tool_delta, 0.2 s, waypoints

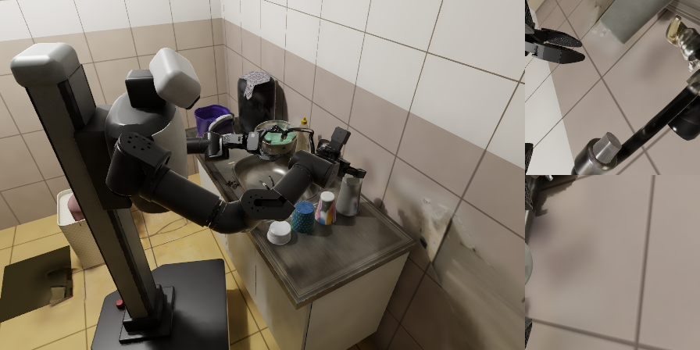R 347 712 997, 66 47 59, 67 0 -75, 92. L 100 704 1145, 95 -13 -28, 12 -70 71, 92. Camera 936, 0 60 80, 100 0 0

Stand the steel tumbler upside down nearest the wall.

done
